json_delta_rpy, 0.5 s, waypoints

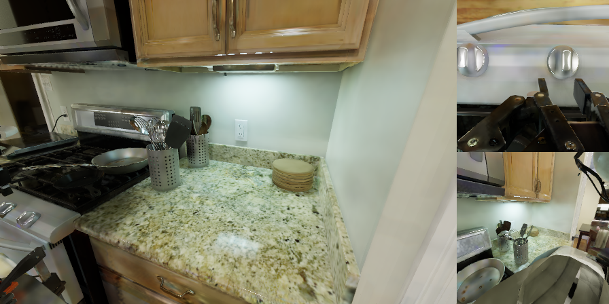R 206 473 82, 7 -1 -100, -8 100 -1, 34. Camera 46 -390 404, 86 39 -33, 42 -91 2

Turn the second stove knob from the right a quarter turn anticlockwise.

{"arm": {"position": {"x": -16.1, "y": 11.1, "z": -34.4}, "rotation": {"roll": 0.9, "pitch": 0.0, "yaw": -0.2}}}
